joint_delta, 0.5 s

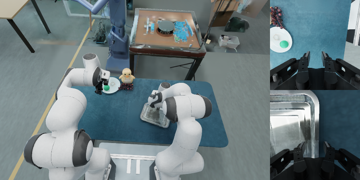R joints 3 21 1 -137 -1 158 -112, 500 -218 36, 0 0 -100, 95 -32 0, 47. L joints -1 -19 1 -133 0 114 46, 446 251 337, -1 0 -100, -100 2 1, 30. Camera -128 0 1212, 56 0 -83, 3 -100 2

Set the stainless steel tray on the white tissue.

R499515501502500512500500 L500500500500500500500499
